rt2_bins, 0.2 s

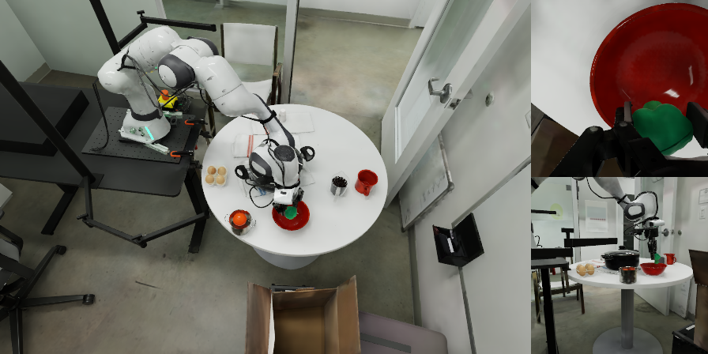R 652 -339 102, 11 -6 -99, 79 61 5, 48. Camera 607 -929 1171, -5 57 -82, 99 10 1

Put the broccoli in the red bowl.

0 129 129 119 128 128 128 230
